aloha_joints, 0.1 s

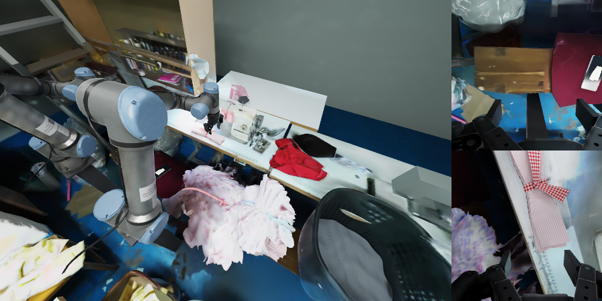R joints -79 -115 -98 -54 92 -66, 634 -292 137, 5 4 -100, 97 -23 4, 65. L joints -59 -78 -139 -54 90 25, 345 347 141, 0 0 -100, 9 -100 0, 87. Camera 66 -757 855, 52 34 -79, 56 -83 1
[-1.025, -1.357, -2.418, -0.935, 1.574, 0.441, 1.00, -1.371, -2.004, -1.711, -0.948, 1.605, -1.160, 0.75]

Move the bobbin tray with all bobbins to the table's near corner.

[-1.025, -1.357, -2.418, -0.935, 1.574, 0.441, 1.00, -1.443, -1.957, -1.717, -0.956, 1.623, -1.054, 0.66]
